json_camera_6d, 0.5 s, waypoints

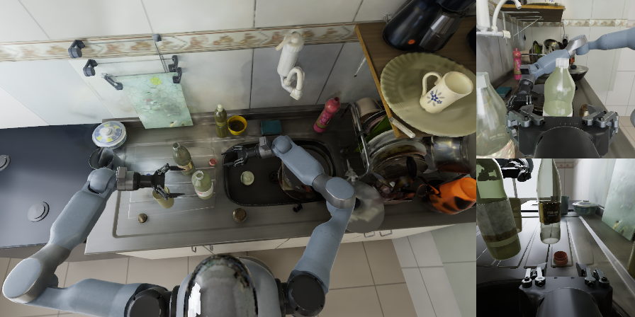R -71 5 1194, -93 21 29, -7 -90 43, 56. L -212 93 980, 96 3 27, 8 90 -42, 102. Camera 1266, -1 -43 -90
{"right": {"position": [-0.071, 0.005, 1.194], "rotation": [-0.348, -0.383, -0.856, -0.073, -0.899, 0.432], "gripper": 0.056}, "left": {"position": [-0.212, 0.093, 0.980], "rotation": [0.254, -0.428, -0.867, 0.084, 0.903, -0.421], "gripper": 0.102}}

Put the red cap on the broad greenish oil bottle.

{"right": {"position": [-0.086, 0.008, 1.198], "rotation": [-0.350, -0.379, -0.857, -0.075, -0.900, 0.429], "gripper": 0.058}, "left": {"position": [-0.195, 0.093, 0.984], "rotation": [0.252, -0.432, -0.866, 0.085, 0.901, -0.424], "gripper": 0.103}}
